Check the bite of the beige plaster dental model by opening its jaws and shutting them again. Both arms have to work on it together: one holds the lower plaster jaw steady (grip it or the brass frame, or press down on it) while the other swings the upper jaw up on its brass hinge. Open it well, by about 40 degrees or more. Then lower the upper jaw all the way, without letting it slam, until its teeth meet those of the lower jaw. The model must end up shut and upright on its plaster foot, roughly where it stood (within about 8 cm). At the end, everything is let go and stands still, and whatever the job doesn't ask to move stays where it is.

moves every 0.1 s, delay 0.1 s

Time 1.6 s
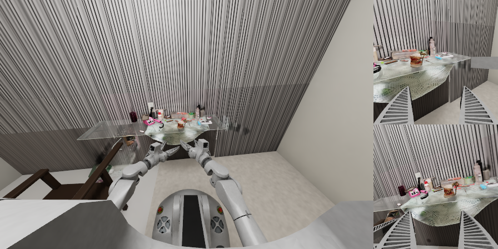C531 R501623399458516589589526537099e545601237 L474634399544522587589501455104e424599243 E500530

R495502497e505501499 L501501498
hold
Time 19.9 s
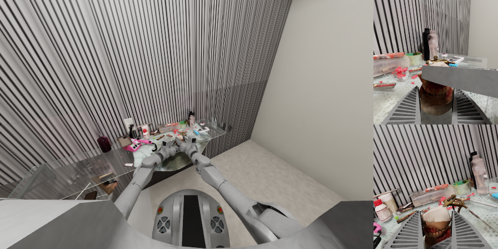C531 R486635424457515589588529537062e549599269 L485646423544521587589502454069e432597272 E500530

R498502499503499498490
R498503499
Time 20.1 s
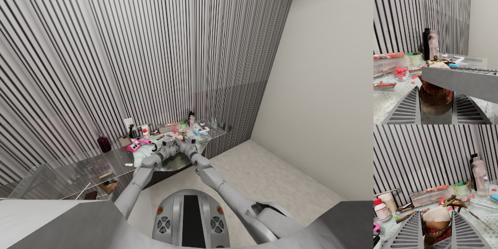C531 R486635424457513589588527538062e549599270 L485646423544521587589502454069e432597272 E500530

R499503499
R499502499
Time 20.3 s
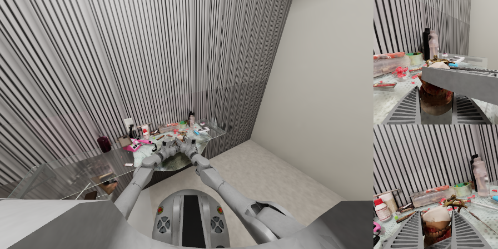C531 R486635424457513589588527539062e549599270 L485646423544521587589502454069e432597272 E500530

R499502499
R499502499
R499502499
R499502499
R499502499
R499503499
R499502499500500498538 L501500499500501500537
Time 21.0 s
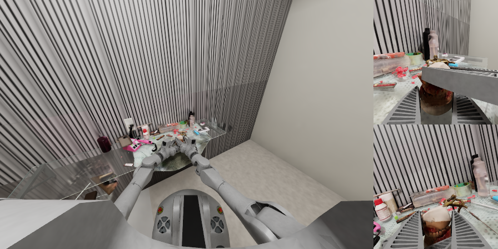C531 R486635424457513589588527539062e549599270 L485646423544521587589502454069e432597272 E500530

R499502499500500498538 L501500499500501500537
R499501499501500499526 L498500501500500500523
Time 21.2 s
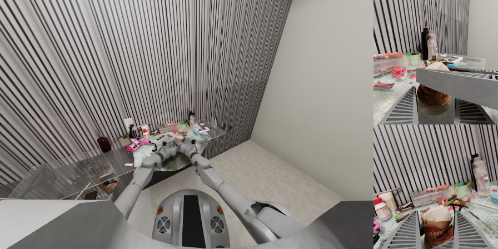C531 R486635424457513589588526539073e549599270 L486646423545521587588502453082e432597272 E500530

R499501499501500499506 L497500501
L497499502
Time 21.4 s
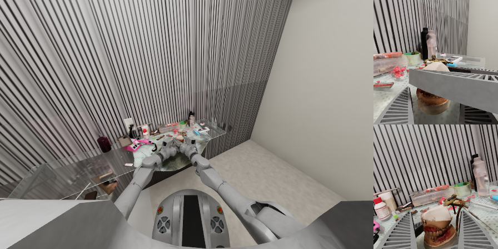C531 R486635424457513589589526539098e549599270 L486646423545521586588502453104e432597272 E500530

L498499501
hold
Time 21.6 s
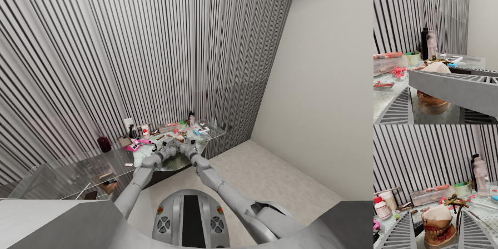C531 R486636424457513589589525539099e549599270 L486646423545521586588502453104e432597272 E500530

R504498492 L494498493
R508497484 L490496485
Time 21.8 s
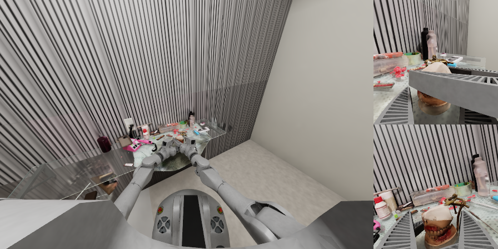C531 R486635424457513589589525539099e549599269 L486645423545521587588502453104e431597272 E500530

R513498473 L486496474
R516497467 L484494468
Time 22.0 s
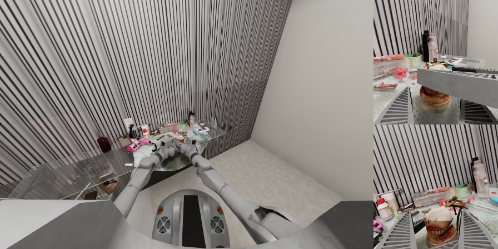C531 R487633420457512589589525539099e552601265 L483643420545520587588502453104e430598267 E500530

R514499474 L487497474
R514498479 L489498478
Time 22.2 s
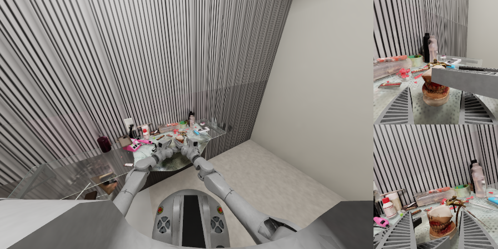C531 R489631414457512589588525540099e556603259 L480641414545520587588502453104e428599261 E500530

R513494481 L490495480
R512495482 L490496481
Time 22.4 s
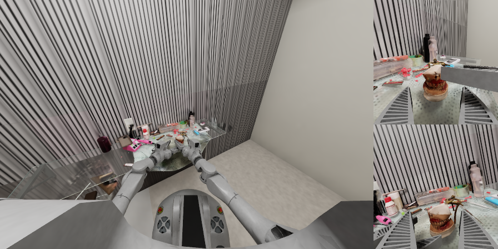C531 R491630410457512589589524540099e558603255 L478640410545520587588502453104e427600256 E500530

R510497485 L492498484
R507500492 L496500491
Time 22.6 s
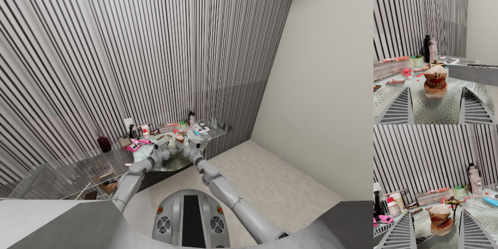C531 R493628407457512589589524540099e560604251 L477638407545521587588502453104e425600253 E500530

R509496489 L494496488
R512489483 L490491483
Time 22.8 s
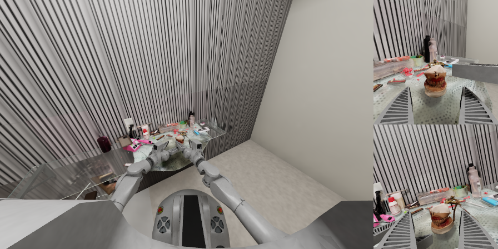C531 R493627405457512589589524540099e562604249 L476637405545521587588502453104e425600250 E500530

R509494487 L493495487
R505501495 L498502493
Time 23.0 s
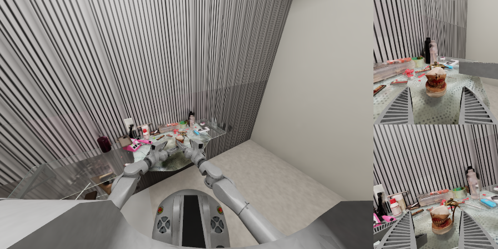C531 R495624402457512589589524540099e564604246 L474635403545521587588502453104e424599247 E500530

R504503500 L500503498
R503502501 L499502499
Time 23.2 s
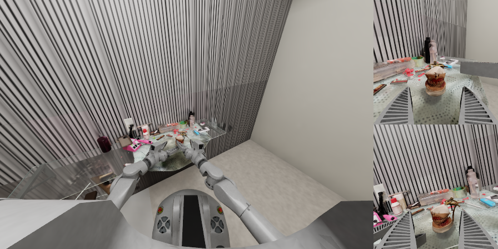C531 R495624401457512589589524540099e564604245 L474635402545521587588502453104e423599246 E500530

R503502501
R503502501
R503502500
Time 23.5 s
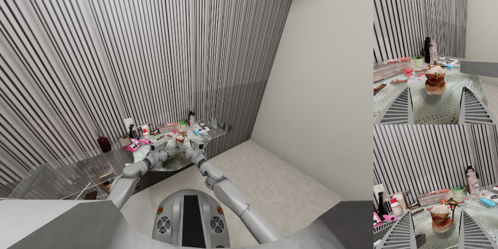C531 R495624401457512589589525539099e564604245 L474635402545521587588502453104e423599246 E500530

R502502500
hold
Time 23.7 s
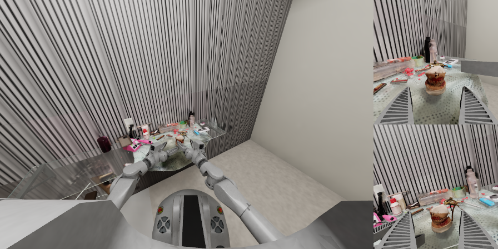C531 R496625401457513589589525539099e564604245 L474635402545521587588502453104e423599246 E500530

hold
hold
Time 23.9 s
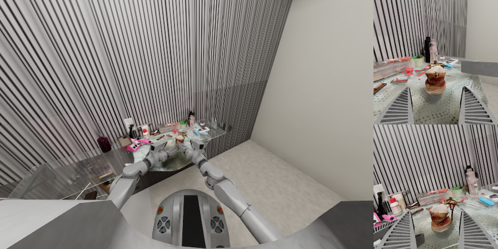C531 R496625401457513589589525539099e564604245 L474635402545521587588502453104e423599246 E500530

hold
hold
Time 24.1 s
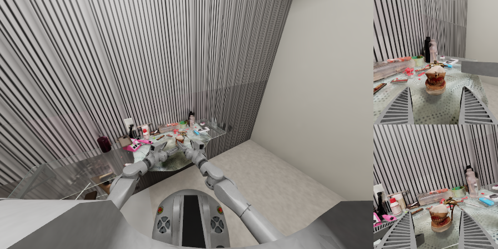C531 R496625401457513589589525539099e564604245 L474635402545521587588502453104e423599246 E500530

hold
hold
